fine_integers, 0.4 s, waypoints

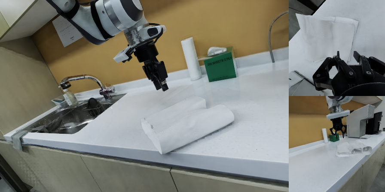R 646 108 113, -1 -8 -100, 58 81 -7, 50. Camera 159 -190 291, 75 59 -31, 49 -80 -35
64597,10803,11260,9456,29716,-1270,4954

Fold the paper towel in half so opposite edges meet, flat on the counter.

67328,13249,6417,11604,29534,-1330,4957
